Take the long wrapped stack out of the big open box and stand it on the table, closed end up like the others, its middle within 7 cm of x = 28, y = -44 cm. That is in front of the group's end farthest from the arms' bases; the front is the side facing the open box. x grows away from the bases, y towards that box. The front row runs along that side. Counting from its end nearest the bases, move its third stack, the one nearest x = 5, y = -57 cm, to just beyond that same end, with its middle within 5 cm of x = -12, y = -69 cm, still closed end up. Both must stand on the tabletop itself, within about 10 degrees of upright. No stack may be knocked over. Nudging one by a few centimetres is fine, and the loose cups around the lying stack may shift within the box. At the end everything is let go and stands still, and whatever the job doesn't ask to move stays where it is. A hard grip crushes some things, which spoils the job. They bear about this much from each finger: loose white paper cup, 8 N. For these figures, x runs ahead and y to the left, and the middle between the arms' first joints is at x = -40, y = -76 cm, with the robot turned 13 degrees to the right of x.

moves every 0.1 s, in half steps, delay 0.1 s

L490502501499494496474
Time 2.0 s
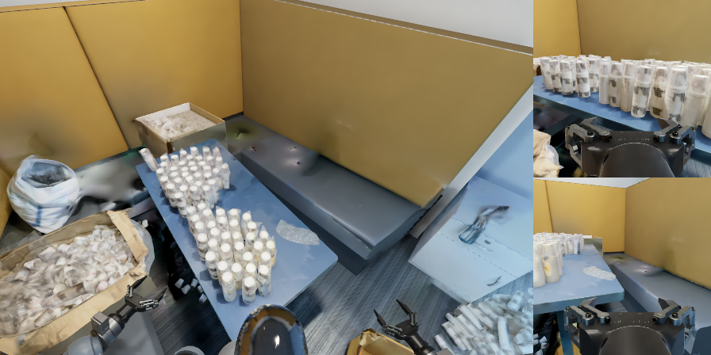C545 R625753335467527590594497535103e585770212 L403756354541529586590500457104e418759216

L478502501497488494474
L467502504495482489481
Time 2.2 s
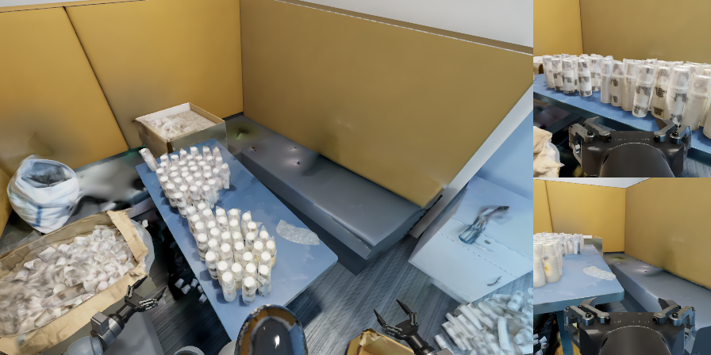C545 R625753335467527590594497535103e585770212 L401756354539529587591497459090e419759216

L463500505494480487495e500484484
L455500504492476485500e497476479
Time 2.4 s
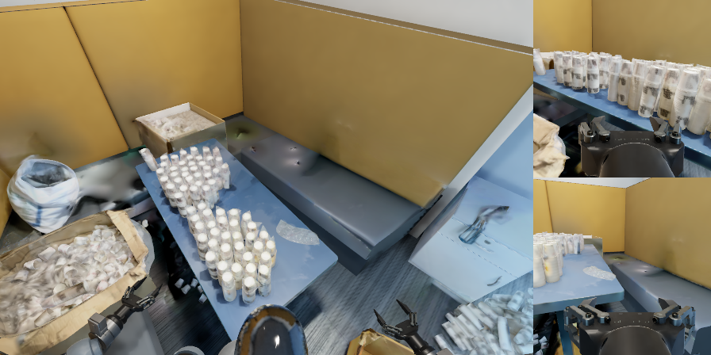C545 R625753335467527590594497535103e585770212 L396756355533528590594491468078e419758215

L447508501488472484500
L445506503490470483500
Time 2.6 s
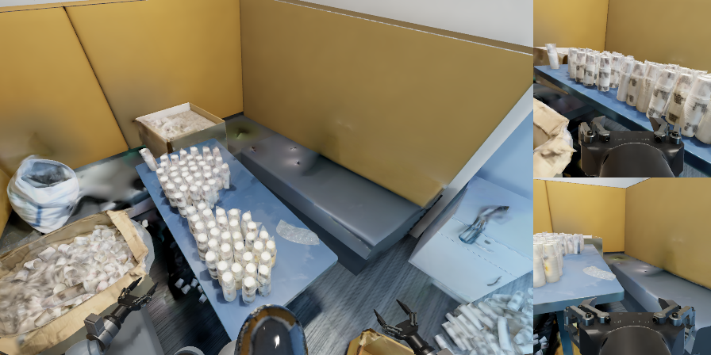C545 R625753335467527590594497535103e585770212 L392757355527530591596486476078e419757214

L445502505490470481500e501492492
L445502505490470481500e484468482
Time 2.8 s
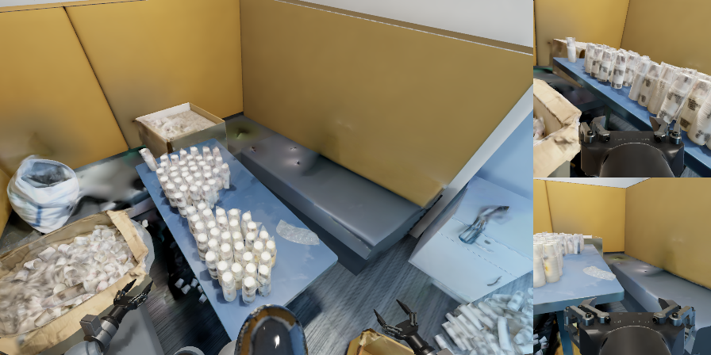C545 R625753335467527590594497535103e585770212 L386757355519532593597478488078e420758213

L443508502488470482500
L445508503488470482500
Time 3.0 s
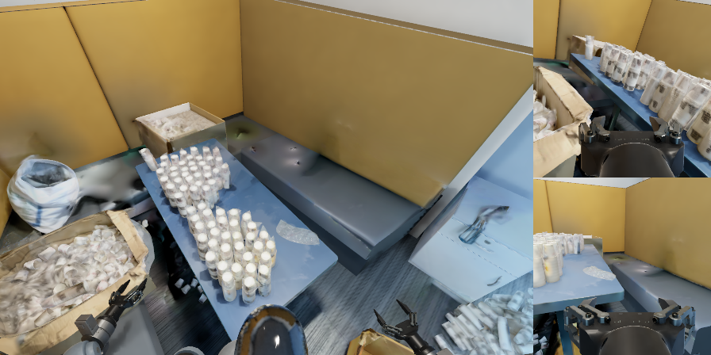C545 R625753335467527590594497535103e585770212 L380757356511534593596470500078e419754211

L445508503488472482500e464440479
L445510503488472482500e464446485
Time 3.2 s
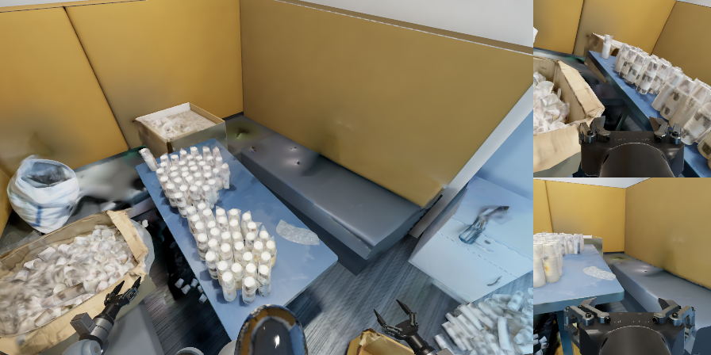C545 R625753335467527590594497535103e585770212 L374758356503537593592464512078e416750210

L443510502488470482500
L443508502488468482500
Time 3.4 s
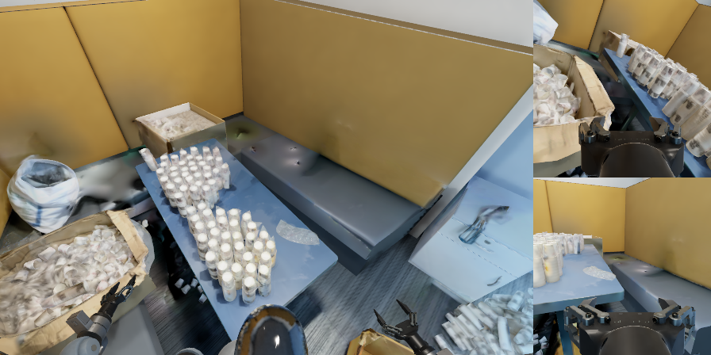C545 R625753335467527590594497535103e585770212 L366759357493542590586457527078e411745209

L445504505490470483500e464474511
L445502505490472483500e458464513
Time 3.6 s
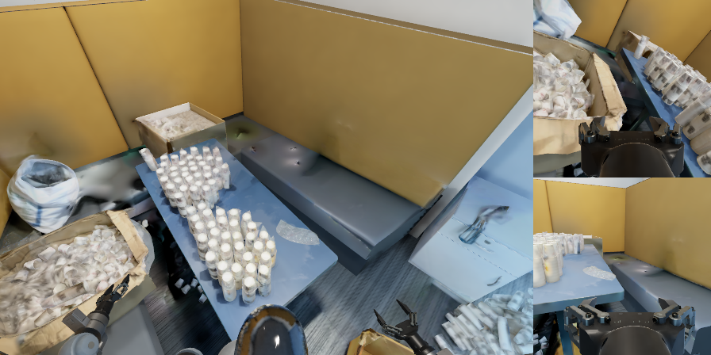C545 R625753335467527590594497535103e585770212 L361760357488545588581453536078e409743210

L439506502488470482500
L439506502488468482500
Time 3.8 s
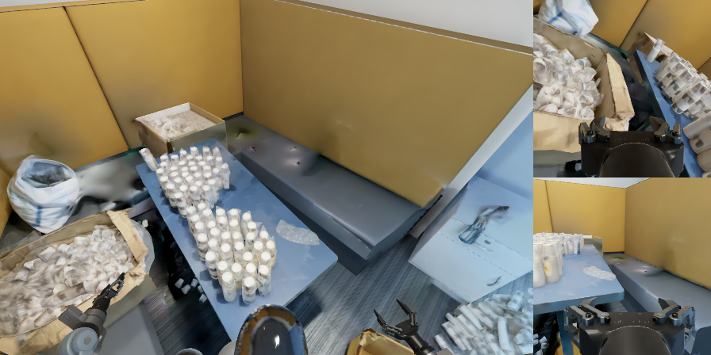C545 R625753335467527590594497535103e585770212 L356760358482550585573449546078e405740212

L441502506490470483500e447448521
L441502506490470483500e443430521
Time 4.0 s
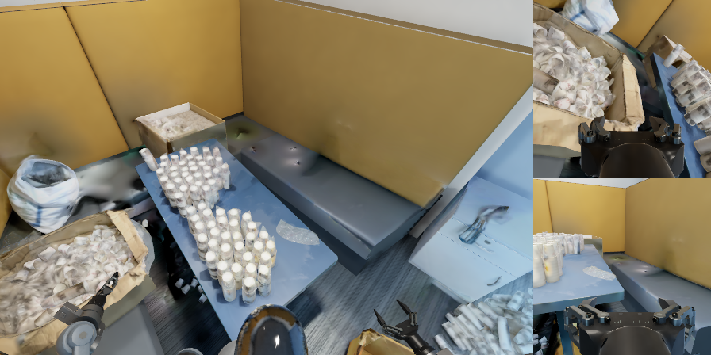C545 R625753335467527590594497535103e585770212 L350761358476555580563446556078e400738214

L437510500488468482500
L437508500488468482500
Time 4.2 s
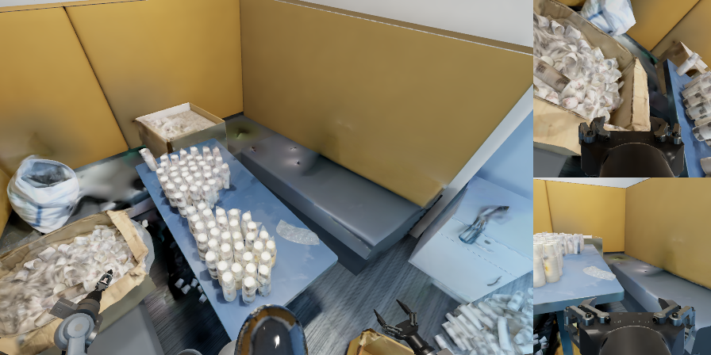C545 R625753335467527590594497535103e585770212 L343761359471560575552444565078e394732217

L437504502490470483500e454470544
L437502506490470483500e455470548
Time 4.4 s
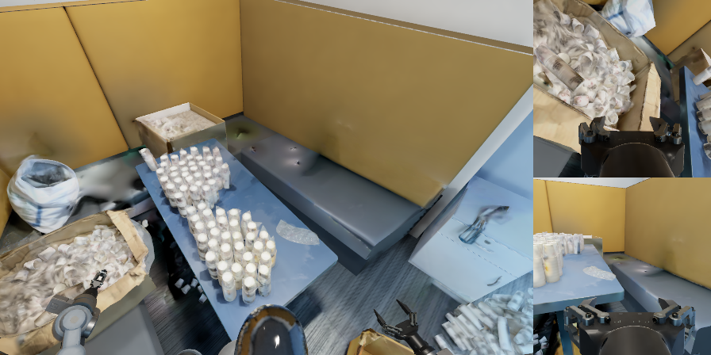C545 R625753335467527590594497535103e585770212 L337762359467565569540444572078e390729221

L435508501488468482500
L437504504490468481500
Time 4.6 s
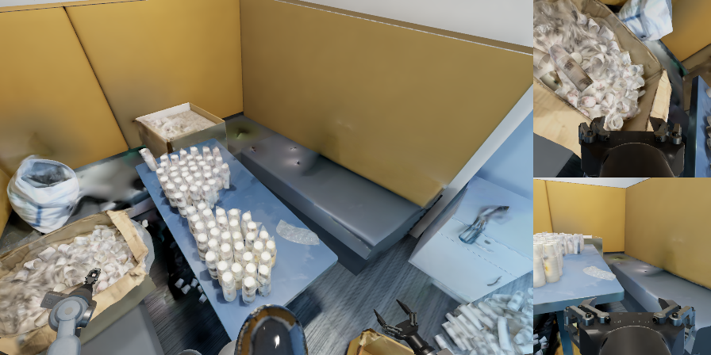C545 R625753335467527590594497535103e585770212 L331763359464570562528445578078e385726226

L437502502490468481500
L433506501490468481500
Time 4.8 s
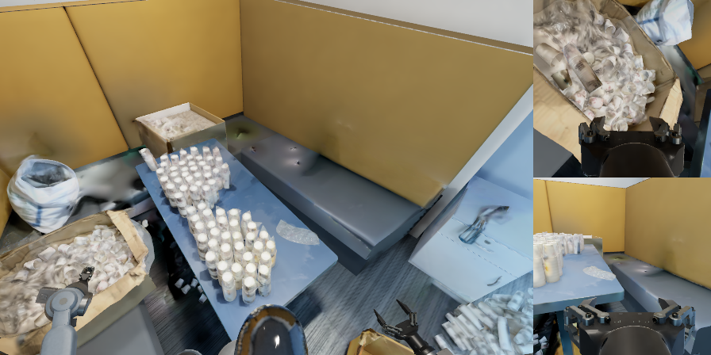C545 R625753335467527590594497535103e585770212 L324764359463576553512447584078e380724234

L433510503490468481500
L429520503490468483500
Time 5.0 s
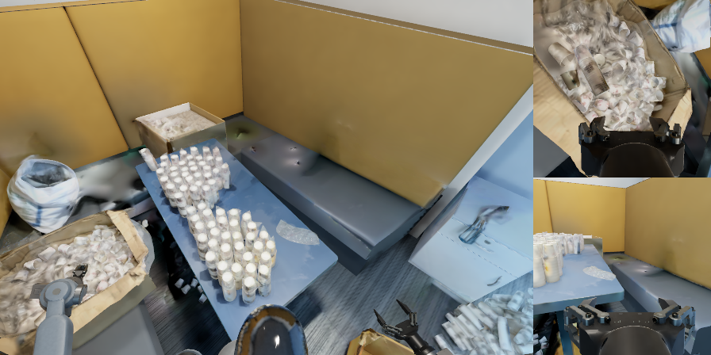C545 R625753335467527590594497535103e585770212 L319765360463579548502449586078e377722239

L429528503490468483500e474490571
L450524497493478489500e485502548
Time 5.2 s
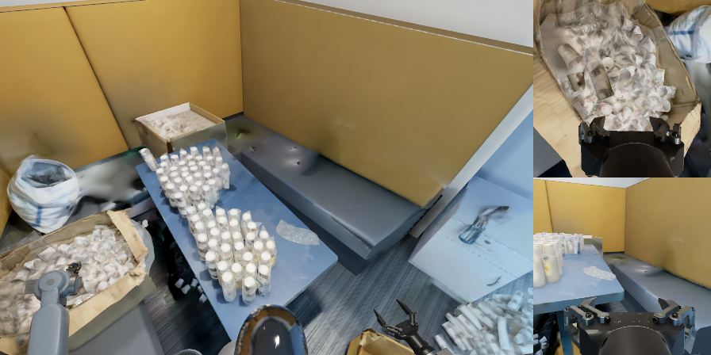C545 R625753335467527590594497535103e585770212 L310768361463584539486454587078e374720248

L452524500495482489500
L446534499494478487500
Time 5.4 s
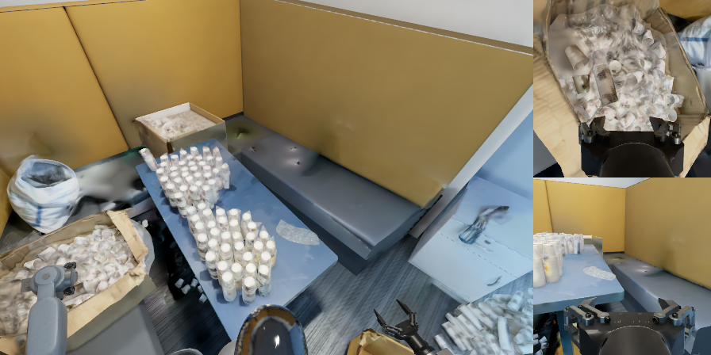C545 R625753335467527590594497535103e585770212 L307769361463586537481455587078e373720252

L444534499494478487500
L450532495493482489500
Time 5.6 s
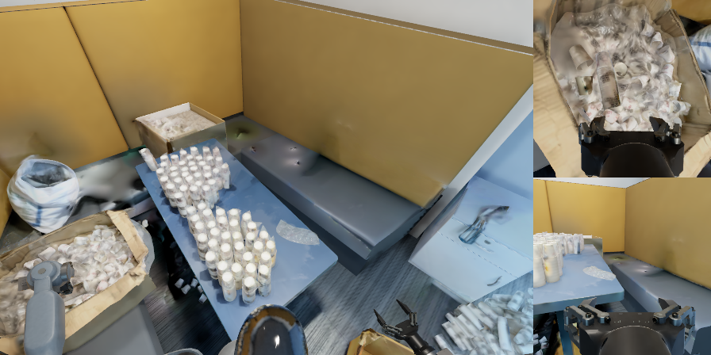C545 R625753335467527590594497535103e585770212 L302772361465588532473458586078e371717257

L458528496495486493500
L466522497497488496500e497498536
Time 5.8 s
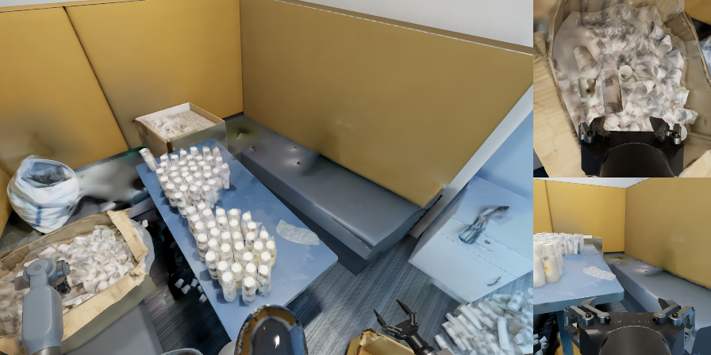C545 R625753335467527590594497535103e585770212 L298776362467590529467460586078e370715262

L474520497497490496500e498504530
L480512499499494496500
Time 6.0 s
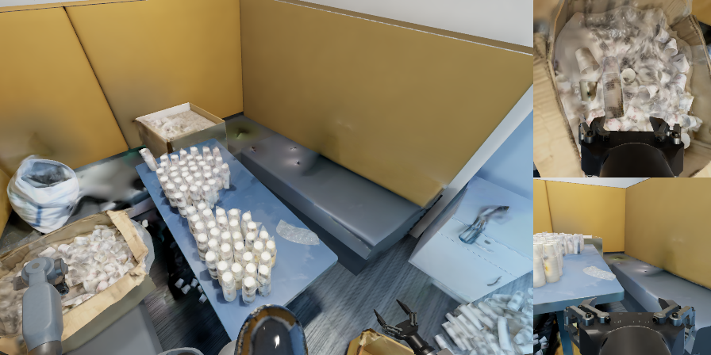C545 R625753335467527590594497535103e585770212 L295778361467591526463462585078e370714265

L484508500499496496500
L486510498
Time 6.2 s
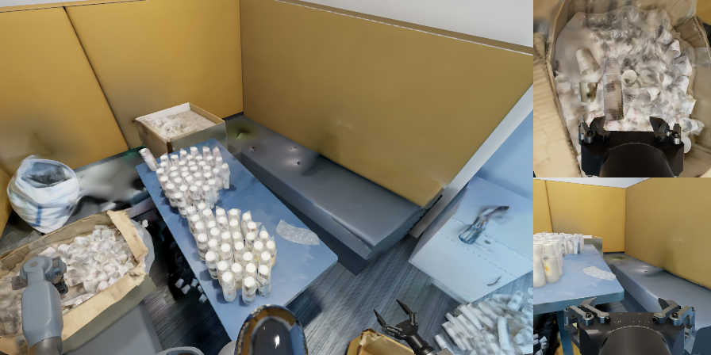C545 R625753335467527590594497535103e585770212 L293779361468591525460463584078e370714268

L488508500498496498500
L490508499
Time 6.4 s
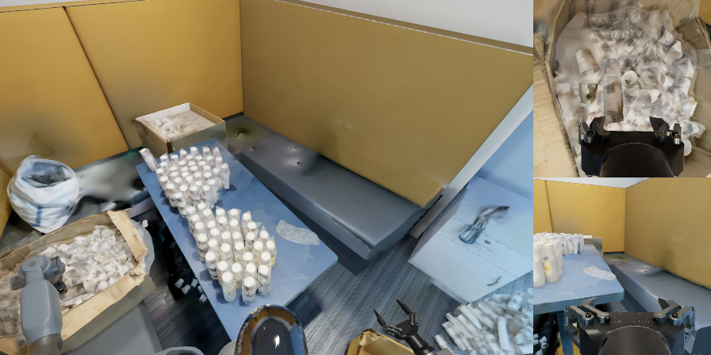C545 R625753335467527590594497535103e585770212 L292780361469592524459464584078e369713269

L488506498498496500500e500504516
L490510497498496498500e500506516
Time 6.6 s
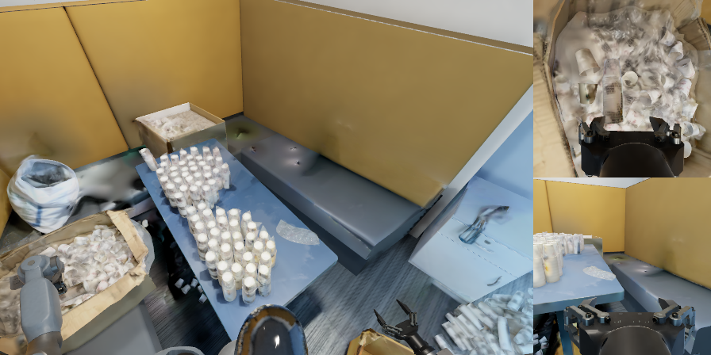C545 R625753335467527590594497535103e585770212 L291781361469592523458465583078e369712271

L496504503
hold
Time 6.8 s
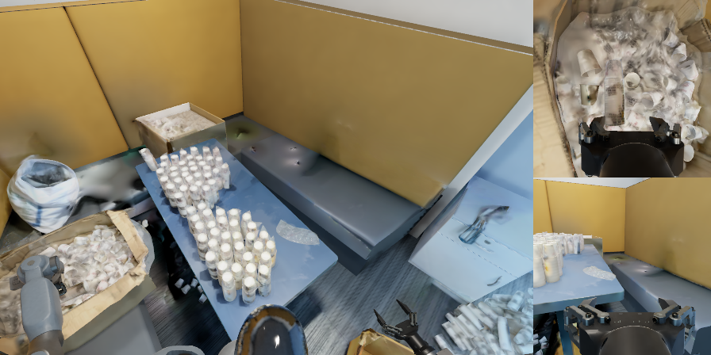C545 R625753335467527590594497535103e585770212 L290782361469592523456465583078e369713272

hold
hold
